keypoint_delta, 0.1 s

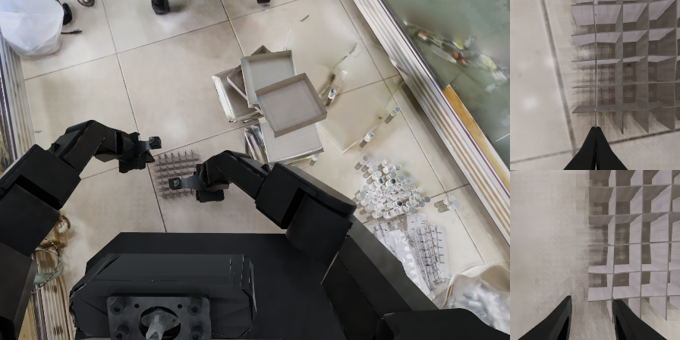R -155 906 221, -39 92 -6, -17 -1 99, 34. L -308 897 312, 38 92 6, 15 0 -99, 0. Camera 934, 0 95 30, 100 0 0

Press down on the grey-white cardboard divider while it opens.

R499499501500500495499500504 L500499501502500500502500500
